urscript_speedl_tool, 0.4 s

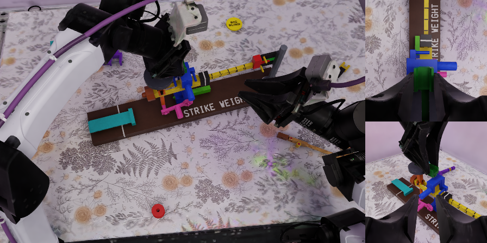R 119 548 322, -85 -17 49, 50 0 87, 26. L -13 599 412, 72 66 21, 27 1 -96, 24. Camera 813, -1 91 42, 100 1 0

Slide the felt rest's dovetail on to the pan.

speedl(in_tool([0.000, 0.000, 0.000, 0.00, 0.00, 0.00]), a=5) # right
rq_move(179) # right
speedl(in_tool([0.004, 0.000, -0.014, 0.00, 0.00, 0.00]), a=5) # left
rq_move(255) # left
